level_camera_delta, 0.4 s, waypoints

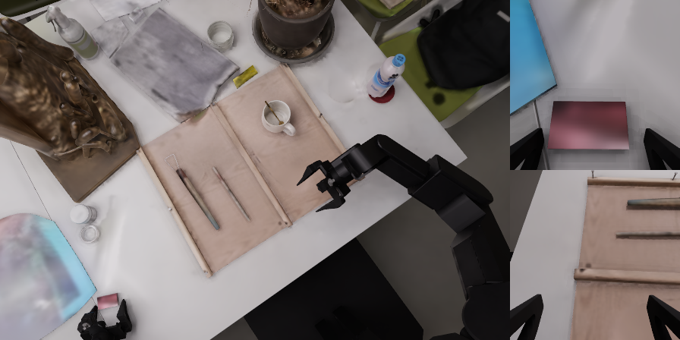R 148 920 101, -66 59 -46, -57 1 82, 84. L -426 1052 -210, -16 67 73, 98 0 21, 80. Camera 1065, 0 98 18, 100 0 0

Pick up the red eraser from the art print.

R500500500500500500501 L497500499499500500498
